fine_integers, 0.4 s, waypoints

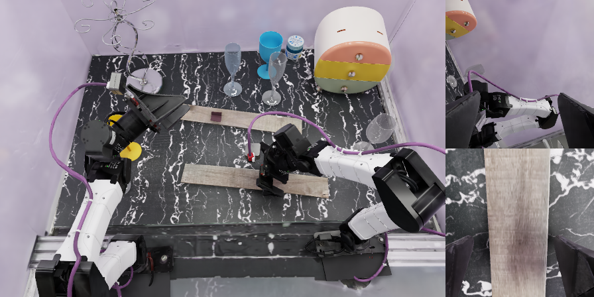R 209 -89 30, 10 63 -77, 98 -21 -4, 90. L 268 124 376, 56 -79 24, -39 0 92, 89. Camera -174 47 962, 47 -1 -88, -8 -100 -3
20926,-8865,2964,-20304,-16115,-6922,9039,26761,12359,37632,13621,1987,7903,8928

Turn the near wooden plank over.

21594,-8281,1658,-20034,-16305,-7415,9100,26779,12420,37751,13583,2019,7970,8943
